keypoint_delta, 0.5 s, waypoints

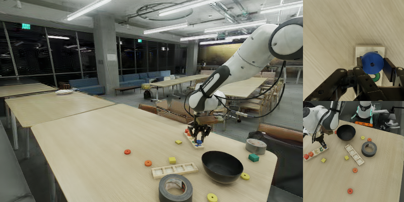R 277 464 785, -1 100 -4, -99 -1 -13, 36. Camera 508, 0 26 96, 100 1 0

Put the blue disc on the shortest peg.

R498502495485499507517500511
